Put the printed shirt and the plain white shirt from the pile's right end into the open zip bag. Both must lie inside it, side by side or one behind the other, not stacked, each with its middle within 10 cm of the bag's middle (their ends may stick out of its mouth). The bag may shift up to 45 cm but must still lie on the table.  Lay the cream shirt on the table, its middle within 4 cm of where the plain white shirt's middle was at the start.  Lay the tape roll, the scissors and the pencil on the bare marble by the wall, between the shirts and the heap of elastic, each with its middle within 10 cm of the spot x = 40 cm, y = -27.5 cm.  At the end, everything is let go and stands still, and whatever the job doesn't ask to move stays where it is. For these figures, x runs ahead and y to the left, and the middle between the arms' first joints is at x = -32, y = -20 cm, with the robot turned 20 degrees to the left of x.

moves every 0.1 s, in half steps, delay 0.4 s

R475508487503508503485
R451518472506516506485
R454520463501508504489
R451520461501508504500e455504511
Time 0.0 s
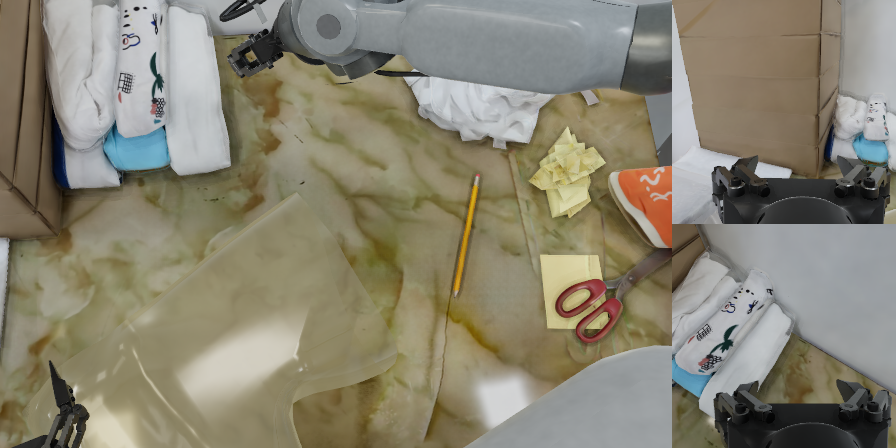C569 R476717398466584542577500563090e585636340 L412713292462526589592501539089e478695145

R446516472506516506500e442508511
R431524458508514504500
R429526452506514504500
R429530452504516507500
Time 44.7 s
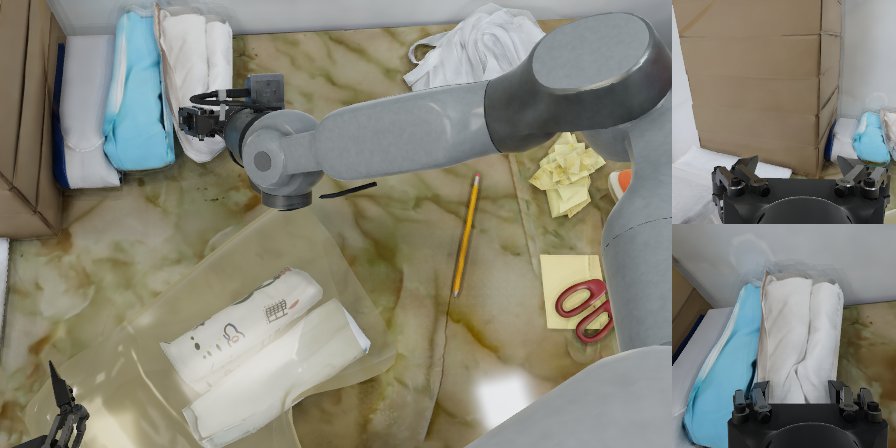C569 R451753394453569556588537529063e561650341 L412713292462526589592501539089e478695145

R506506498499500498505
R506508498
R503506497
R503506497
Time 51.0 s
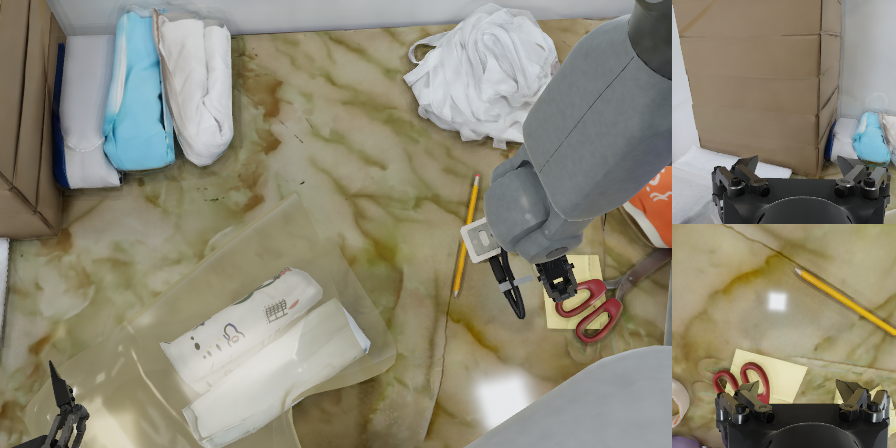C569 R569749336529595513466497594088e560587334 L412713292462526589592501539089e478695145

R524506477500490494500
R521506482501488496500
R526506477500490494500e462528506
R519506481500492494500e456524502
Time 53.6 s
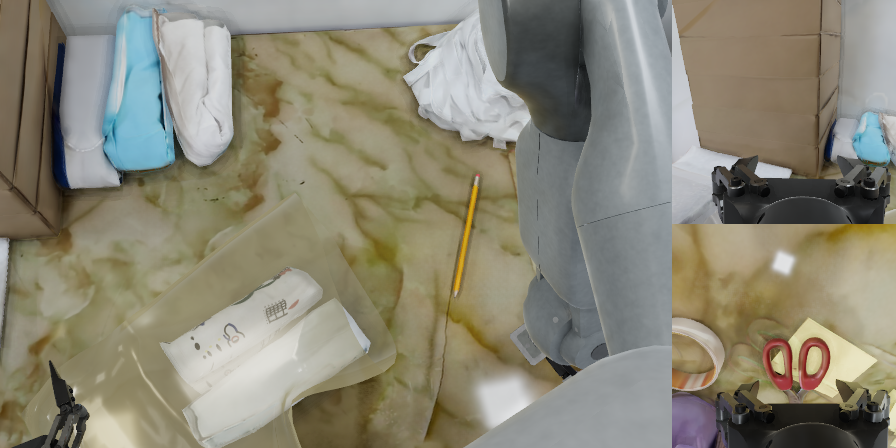C569 R587757326539588527442500581088e540609340 L412713292462526589592501539089e478695145

R501506502500500500460e493506498
R498502501500500500460e493504498
R498502501500498500460
R499502503500500500460
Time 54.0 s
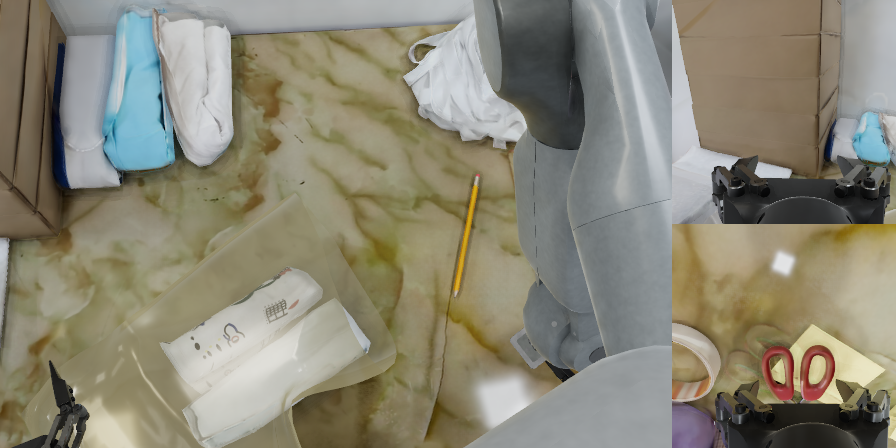C569 R587761326538588527441500581084e540613341 L412713292462526589592501539089e478695145

R498502501500500500460
R483488499496500506490
R466476499493500511490
R443476500496500508490
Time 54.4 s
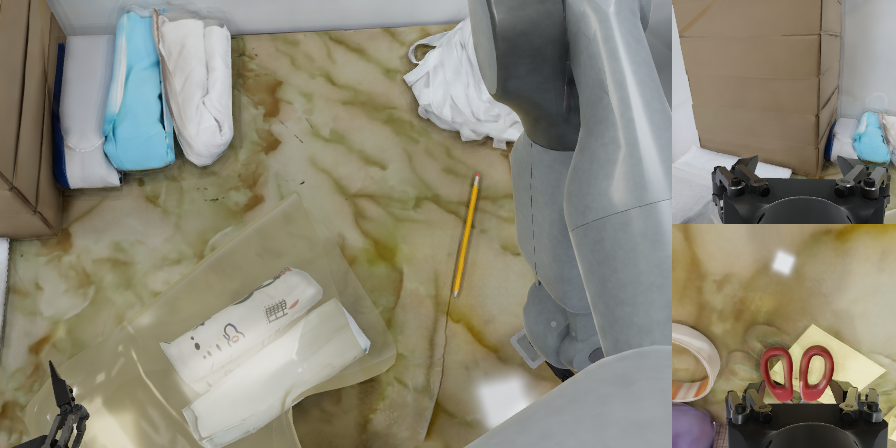C569 R587762326539588527441500581074e539613340 L412713292462526589592501539089e478695145

R433486501
R424496500
R448496501e489488493
R450460502e494448481
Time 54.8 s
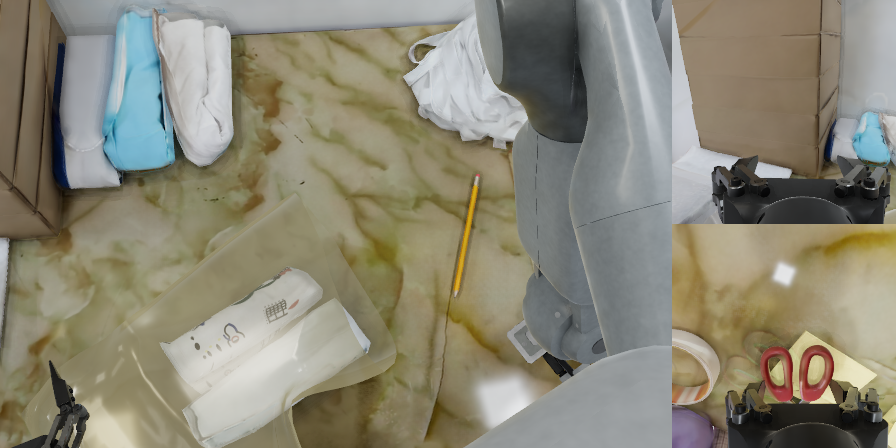C569 R583759325535590524442501581074e539609339 L412713292462526589592501539089e478695145

R445426499
R457444504
R480476509
R501494502
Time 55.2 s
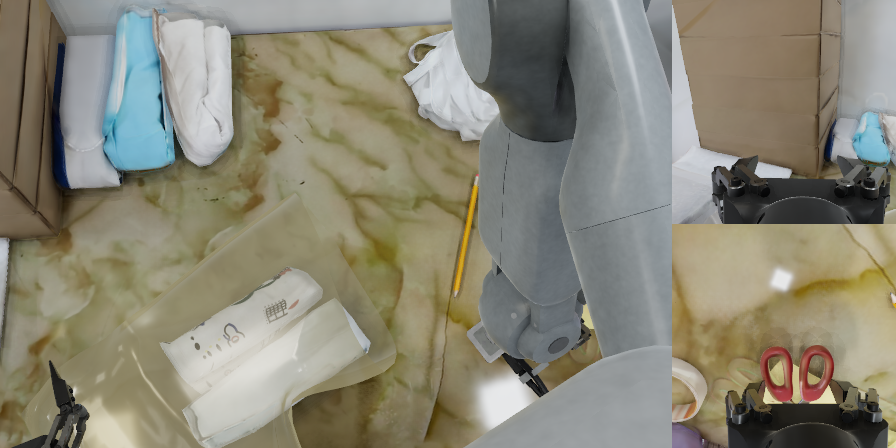C569 R572757324535591524442501581074e535604337 L412713292462526589592501539089e478695145

hold
hold
hold
R491496505498490501490
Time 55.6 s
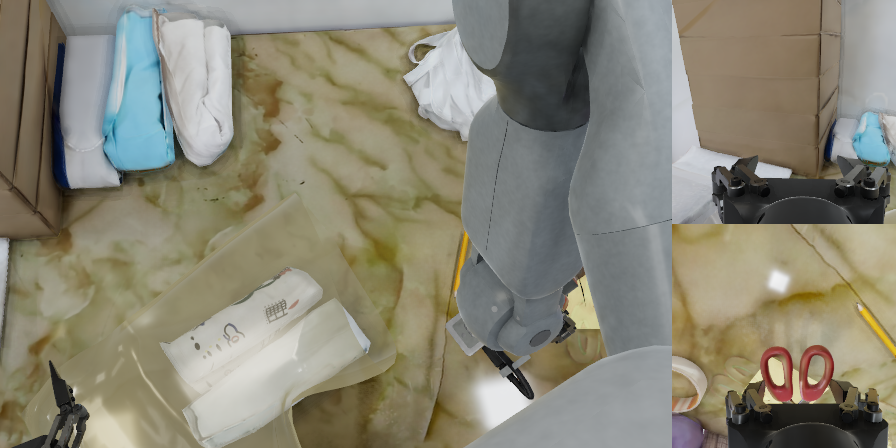C569 R565749325534591524442500581074e534594333 L412713292462526589592501539089e478695145

R479494511496480501490
R466492520496470501490
R460490524497464503490
R458490525497462503490e494480487
R460488524496464501490e506478492
R457490523496466501490
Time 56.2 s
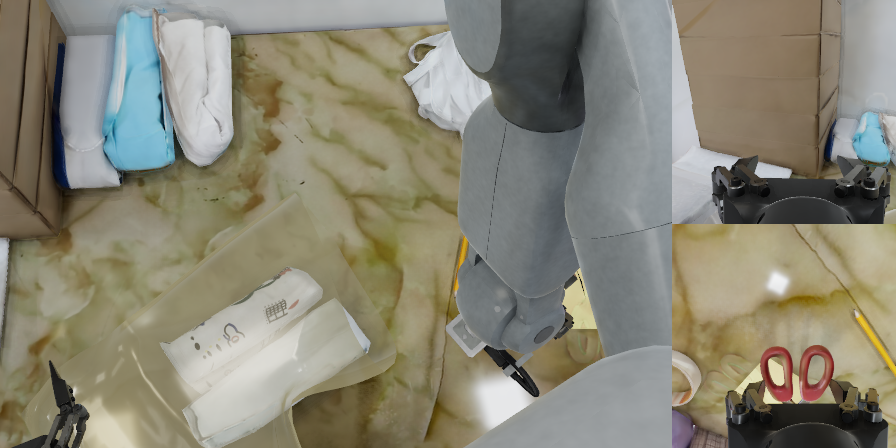C569 R563749326531591526434502575074e533592332 L412713292462526589592501539089e478695145

R454490526497464503490
R455490530496462501490e507476489
R456488534496462501490e521476495
R449492536497464505490
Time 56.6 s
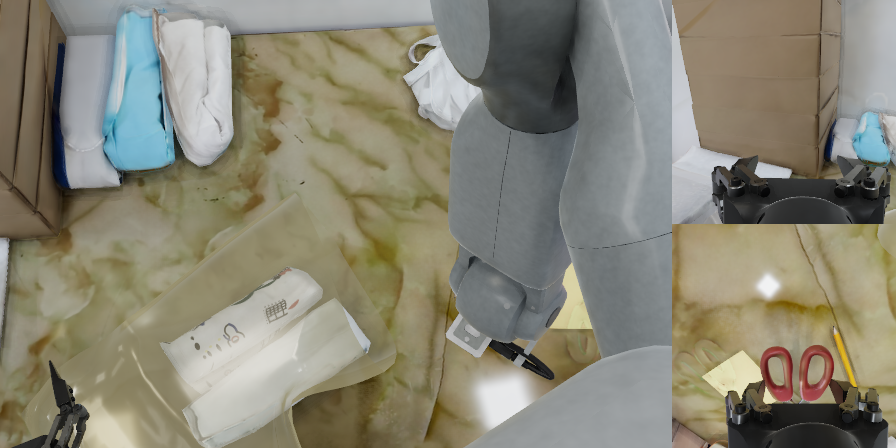C569 R554747330523593530416503555074e530588329 L412713292462526589592501539089e478695145

R451492537499464503490
R451492544501464502490e509484495
R448494547501462502490e526486502
R443498551499466504490
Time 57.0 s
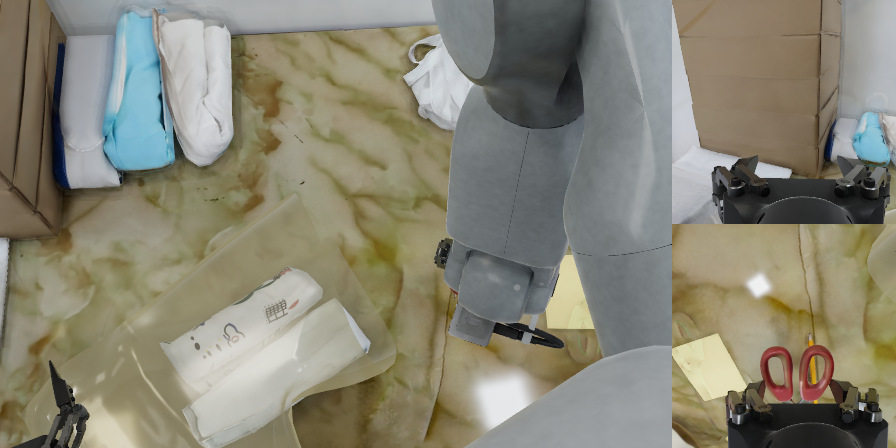C569 R545745335513594531404503529074e530584326 L412713292462526589592501539089e478695145

R442500553499466504490
R465498541503478501490e524498509
R468500542504480501490e535504518
R455506547502478506490
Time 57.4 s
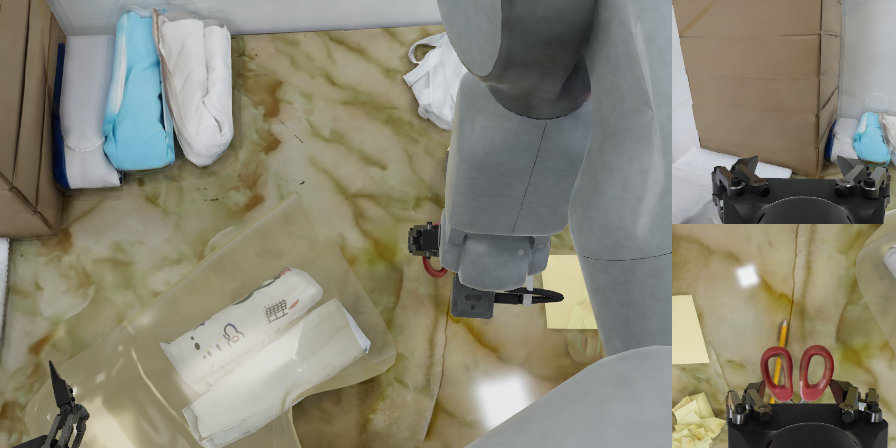C569 R535744342503595532400502503074e530581325 L412713292462526589592501539089e478695145

R453506554504478505490
R460512556505482503490e522518520
R458516558505482503490e532524527
R453516562506486504490
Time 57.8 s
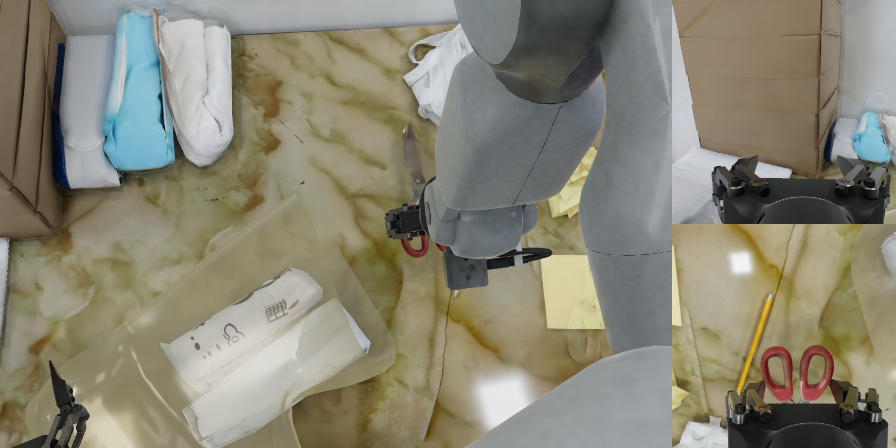C569 R527744350496594532401501484074e533581326 L412713292462526589592501539089e478695145

R472512541505492503490
R472514541505490503490e531524523
R464518550505488503490e539532529
R460518564506492504490
